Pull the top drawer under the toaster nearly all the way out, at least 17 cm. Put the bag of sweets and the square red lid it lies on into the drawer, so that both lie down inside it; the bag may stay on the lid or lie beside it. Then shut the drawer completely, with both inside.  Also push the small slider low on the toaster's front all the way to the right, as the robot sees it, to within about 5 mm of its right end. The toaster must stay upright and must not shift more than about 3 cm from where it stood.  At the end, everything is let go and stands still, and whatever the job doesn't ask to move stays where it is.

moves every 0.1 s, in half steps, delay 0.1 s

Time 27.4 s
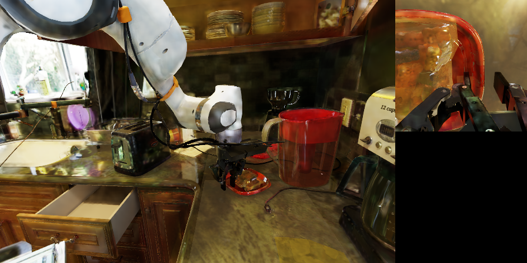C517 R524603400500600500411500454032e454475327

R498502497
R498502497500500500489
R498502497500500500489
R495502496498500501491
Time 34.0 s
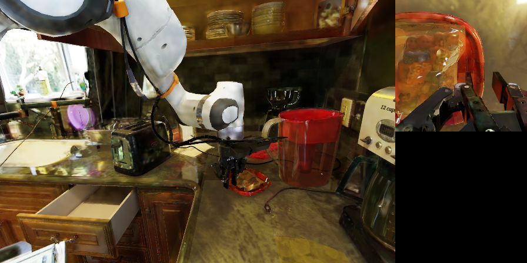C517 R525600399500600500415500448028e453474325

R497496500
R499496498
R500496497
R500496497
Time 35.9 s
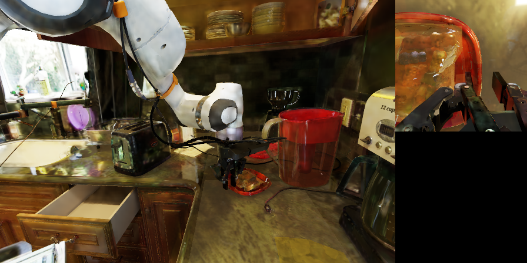C517 R525601398500600499415500448028e453474325

R505516506
R503514508
R502514506
R501510504
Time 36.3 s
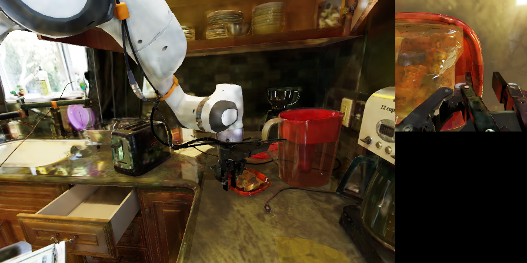C517 R525602398501600499415500448028e454475326

R502504503
hold
hold
R501502502501500502496
hold
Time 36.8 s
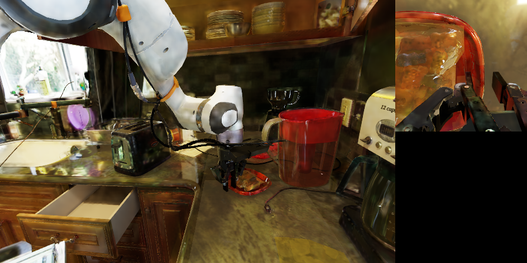C517 R525603399501600500415501448027e454475326

hold
hold
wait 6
R499502498500500503494
R499502498500500503494
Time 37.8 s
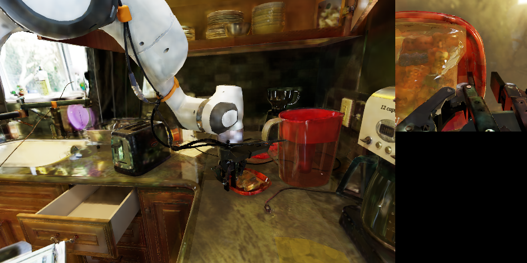C517 R525602399501600500414501448023e454475326

R496502498
R493504497
R493502497
R493502497
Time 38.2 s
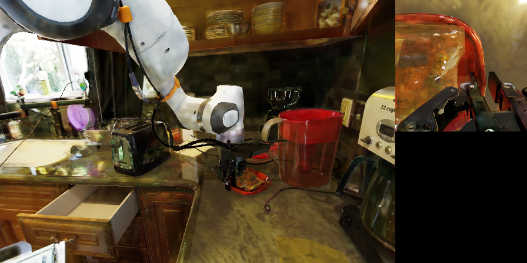C517 R526602399501600500414501448018e454475326

R493502497
R493502497
R493502497
R493502497
R493502497498500501482
R493502497498498501482
R493504497500498500485
R494504499500498500490
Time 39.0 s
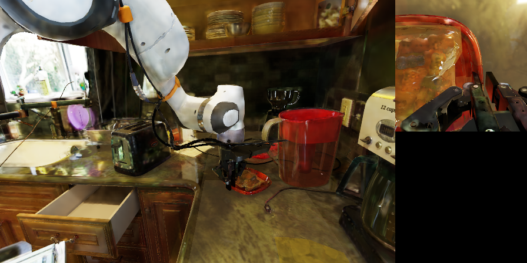C517 R526602399500600500414500448010e455475326

R494504499500500500490
R494504499500500500490
R494504499
R494504499
R494504499
R494504499
R494498499
R494492499
R494486499
R494482499
R494482499
R496482498
R496482498
R496482498
R496482498
R496482498
R497482500
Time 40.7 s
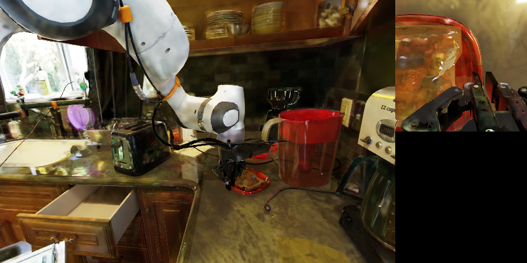C517 R525602399500600500414500448010e455475325

R499482498
R502484499
R503486498
R503488498
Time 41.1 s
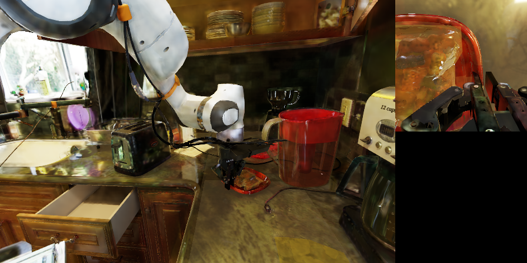C517 R525601399499600500414499448010e454475325

R502492499
R500496497
hold
hold
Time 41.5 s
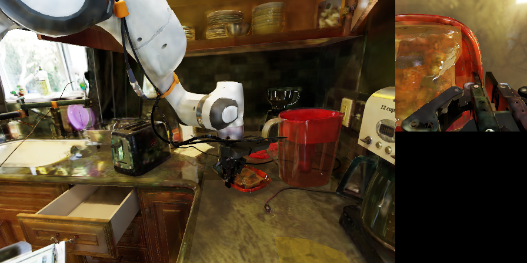C517 R525600399500600500414500448010e453474325

hold
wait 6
R500476500
R499450498
R490438473500488500490
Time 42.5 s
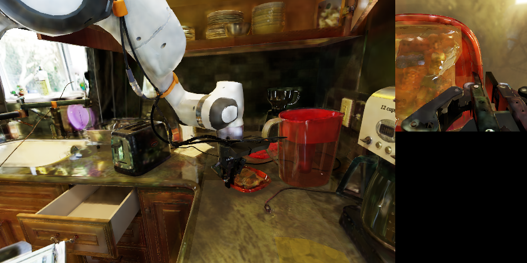C517 R525599398500600500414500448010e452473325

R479436444498478501490
R473450438497478502490
R466464423495474504490
R459472416495470504490
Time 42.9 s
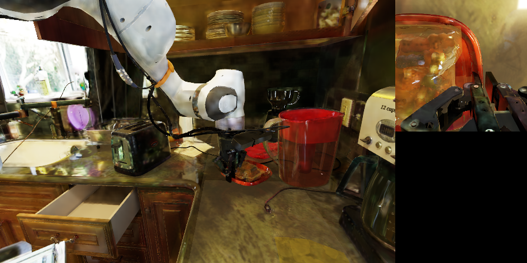C517 R525591393501600501419502441010e447469321

R457476413495466504490
R453472408495464504490
R451468409495464504490
R450466410496464501490
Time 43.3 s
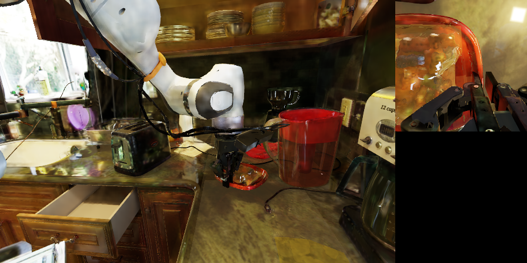C517 R520588381500600500430499428010e439463317

R444464412496464501490
R438462414494462502490
R434460417494462502490
R449468440496474501490
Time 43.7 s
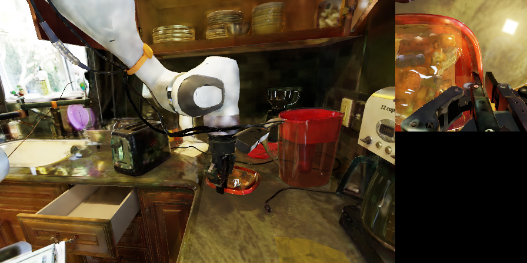C517 R514585368499600498445498417010e428459315

R444468444496476501490
R437466444496474501490
R428464438495470504490
R444468450497478502490
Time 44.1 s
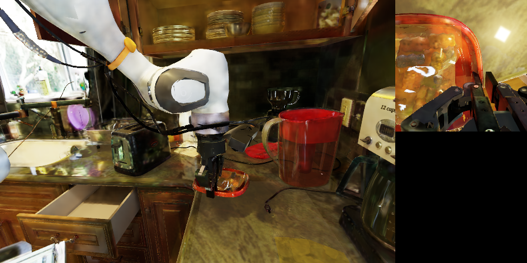C517 R506581360499600497457496410010e416456314

R437464457496480501490
R427464461497478502490
R414462463497476502490
R430468474497482502490
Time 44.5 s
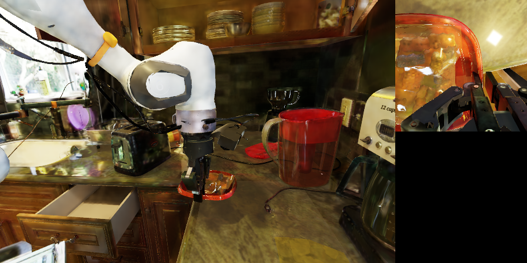C517 R498578352499600494467494406010e404455313

R424468481497484500490
R416468487498484501490
R403468489497482502490
R424472494498486501490
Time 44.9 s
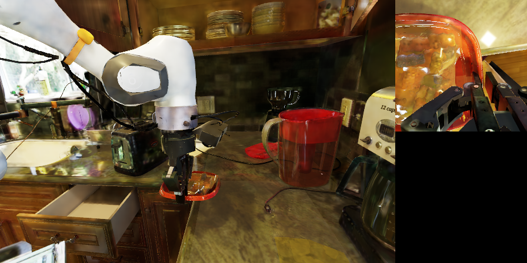C517 R488575348498600492474492404010e391456311

R420474499498488501490
R415476502498490501490
R403476506498490501490
R424478508498492501490
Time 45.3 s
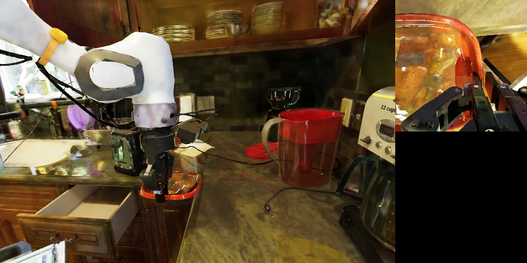C517 R476574347498599490480490403010e379459307

R421480513e430530447
R416482517e432532443
R402486522498498501490
R422486519
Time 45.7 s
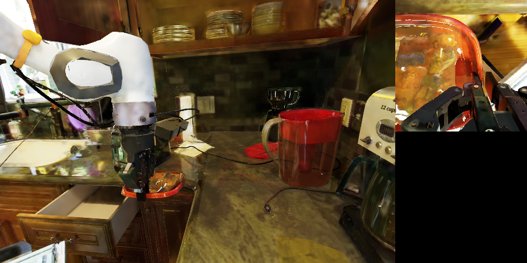C517 R465573348498599489484489402010e369462302

R422488522
R417490526
R406494531497502500490
R424492525
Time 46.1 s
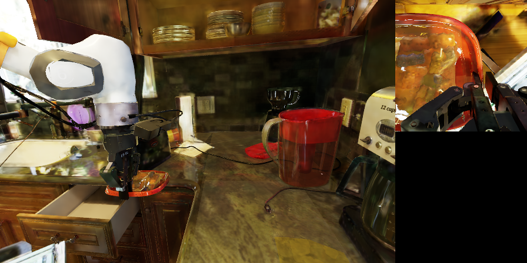C517 R454573351497599489485489402010e362467295

R423494526
R418496530496502498490
R407500535
R425498530
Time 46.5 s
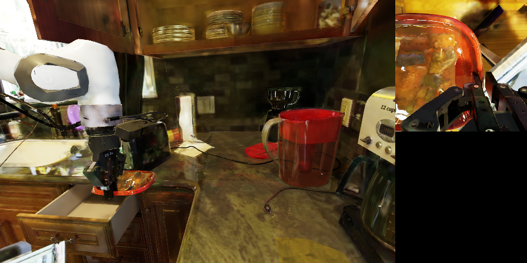C517 R443574354498599488485488402010e358471289

R424500531494502499490
R417504533
R407508538496504501490
R425504532
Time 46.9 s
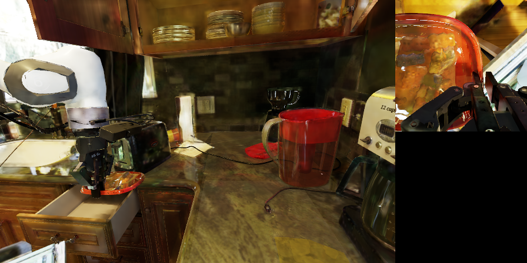C517 R433576358498599487484487402010e356473284

R422506532
R419510534
R406516541496502501490
R425510532
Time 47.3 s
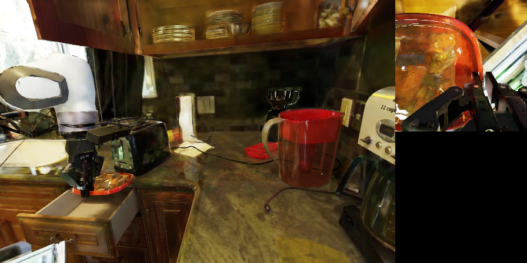C517 R423579362498599486484486402010e356474281

R423514536
R416518544
R404524552497502502490
R421516548
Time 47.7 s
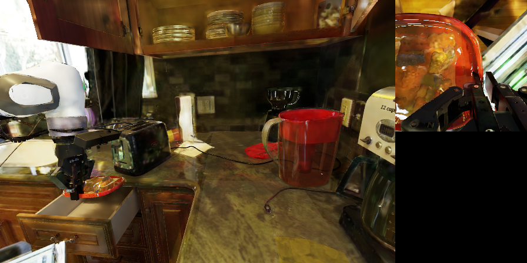C517 R414582365498599485483485403010e357474279

R418520550
R413524553
R402530559497500502491
R415522549
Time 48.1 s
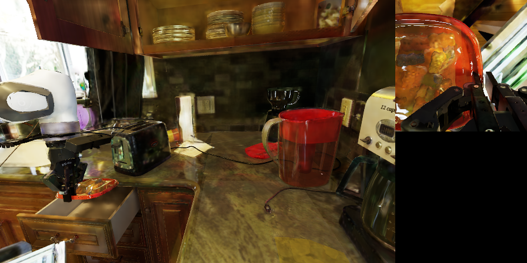C517 R405586369498599484482484403010e358472281

R410524550
R406530554
R396536558499498506491
R412528549499498506491
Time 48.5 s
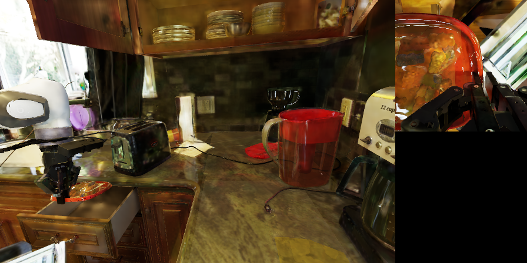C517 R396591373500599483483483403010e361469285

R412530549497498507491
R409534551497500507491
R398540557497498507491
R409530549499500508491
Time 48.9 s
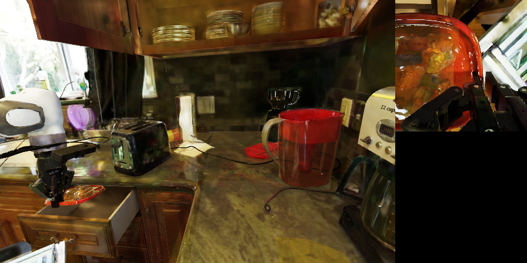C517 R388597377501598482484483403010e363466292

R410534556500498510491
R413538563500498510491
R420536563500498510491
R434538575500498510491
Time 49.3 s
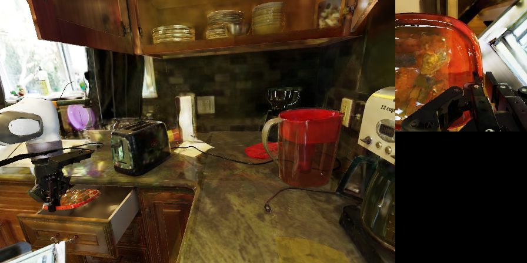C517 R380604381502598481486482403010e365465303

R451536590500498510491
R460522581501498509491
R466522589501498509491
R466526596504494509491
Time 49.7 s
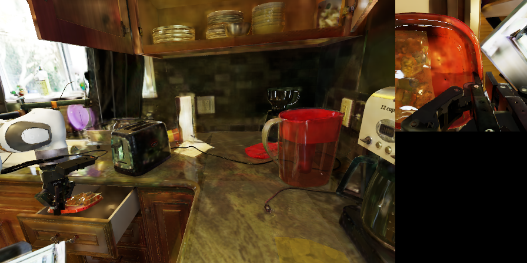C517 R378612388500598479484480403010e365466317

R464518583506494508491
R466526579508506504491
R468534575510516500491
R466546569512526496491
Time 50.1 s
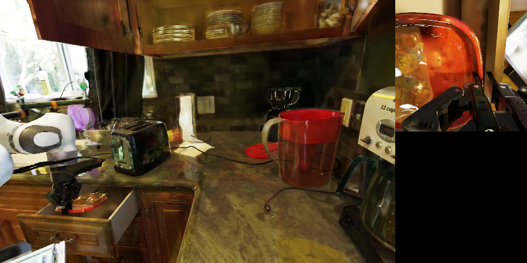C517 R379618394497598479482479404010e363469327

R468552568513534493491
R468554565513540491491
R465554565513544491491
R464554566516544491491
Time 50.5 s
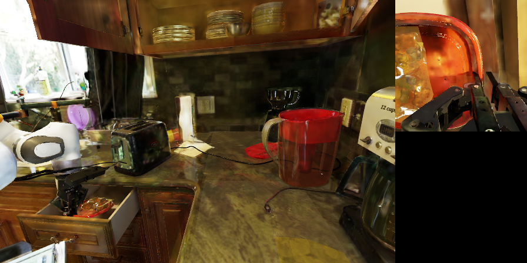C517 R380626397497598482464483408010e357477332

R463552569516546491491
R462554577518542494491
R461550583522538496491
R459540579519528499491
